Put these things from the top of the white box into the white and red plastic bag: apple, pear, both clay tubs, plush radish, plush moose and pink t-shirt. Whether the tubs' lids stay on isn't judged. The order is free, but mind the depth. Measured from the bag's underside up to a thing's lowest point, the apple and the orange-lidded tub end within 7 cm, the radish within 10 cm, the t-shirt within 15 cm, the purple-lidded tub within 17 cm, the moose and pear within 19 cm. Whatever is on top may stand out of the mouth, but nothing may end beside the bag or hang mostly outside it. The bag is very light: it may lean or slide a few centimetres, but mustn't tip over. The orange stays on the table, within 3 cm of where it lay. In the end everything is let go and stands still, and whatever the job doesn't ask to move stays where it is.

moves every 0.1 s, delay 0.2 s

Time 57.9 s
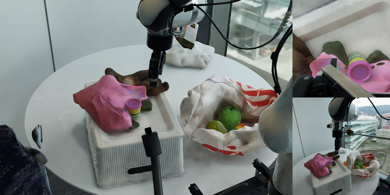C535 R504685530493600498483497402074e575564448

R468503507501497496500
R471503506501498497500
R474503506501499497500
R476503506501499498500
R477503506501499498500
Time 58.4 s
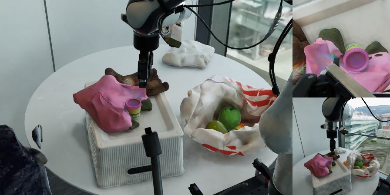C535 R497685529497600498489498401069e572566451

R477503506501499498500
R477503505501500497500
R480503505
R482503506
R485503506
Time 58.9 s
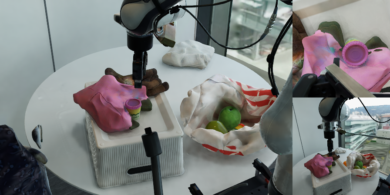C535 R493685529499600499492499400069e570567453

R487503507
R488503506
R488503506
R489503505
R491502503
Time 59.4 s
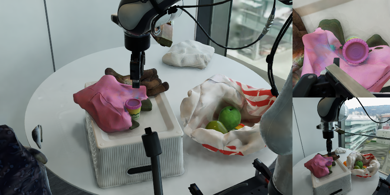C535 R491685529500600499491499400069e569567454

R495501502
hold
hold
R502499499
R502499499
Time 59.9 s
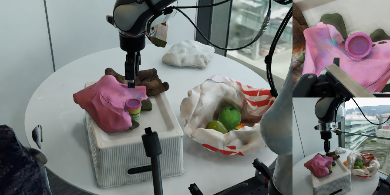C535 R488686531500600499490499400069e567568457

R502499499
R502499499
R502499499
R502499499
R502499499
R502499499
R501514498
R500529497
R500530497
R497536499
R495536500
R494534501
R494531501
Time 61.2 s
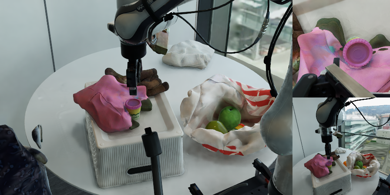C535 R490693529502600499491499400069e566570459

R494527501
R495523502
R495520502
R496518502
R496515502
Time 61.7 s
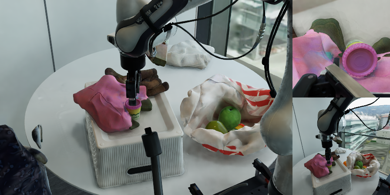C535 R489702529502600498491498400069e563572463

R497514503
R497515503
R497514503
R498512503
R498510503
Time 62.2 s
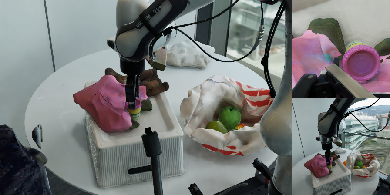C535 R489705529502600498491498400069e562573465

R498508503502500502460
R498507503502500502460
R498507503502500502460
R499506502501500501460
R500506500501500501460
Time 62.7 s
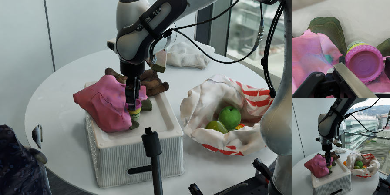C535 R488706529501600499491499400054e562573465

R500506499500500500460
R501506499500500500460
R501506499
R501506499
R501506499
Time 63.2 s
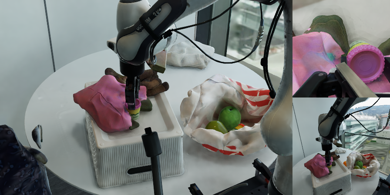C535 R488706530500600500491500400052e562573465

R501506499
R501506499
R501506499
R501506499
R501506499
R501506499
R501506499
R501506499
R501506499
R501506499
R501506499
R501506499
R501506499
R501506499
R501483499
R502460499
R513442500
R525428501499502500490
R538438502498506500490
R549455502498510501490
R550474500497511501490
R552487497497511501490
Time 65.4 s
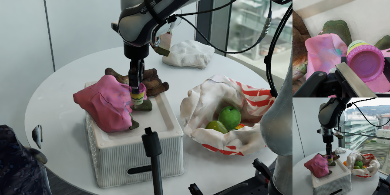C535 R493691532500600502486502401052e567569457

R551492496497511501490
R551492497497511501490
R537491497498508502490
R537490498499508502490
R538489498499509502490
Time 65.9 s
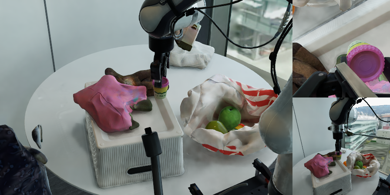C535 R511689534501600500470500404052e574565451

R544490500499510502490
R535490500499508503490
R536490500499509503490
R538491500500509503490
R543491501500510503490
